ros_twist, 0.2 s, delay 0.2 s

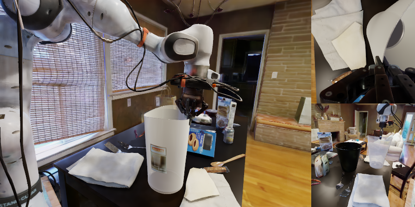R 503 -295 343, -3 6 -100, -30 95 7, 4. Camera -2 -594 538, 71 68 -21, 69 -72 1

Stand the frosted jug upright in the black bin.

twist: {linear: {x: -0.044, y: 0.024, z: 0.228}, angular: {x: 0.21, y: 0.12, z: -0.49}}
gripper: {position: 0.000}
